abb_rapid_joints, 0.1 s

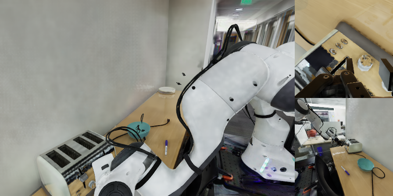R joints 63 54 -26 -91 -37 128 63, 606 317 112, 47 -60 -65, 6 75 -66, 38. Camera 317 685 621, 32 -88 -34, -94 -34 0
MoveAbsJ [63.0,54.4,-26.3,-91.0,-36.7,128.4,63.1], vmax, fine, tool0;
g_MoveTo 37.7;

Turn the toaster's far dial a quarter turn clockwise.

MoveAbsJ [61.2,64.6,-24.5,-74.2,-32.1,122.7,65.4], vmax, fine, tool0;
g_MoveTo 38.3;
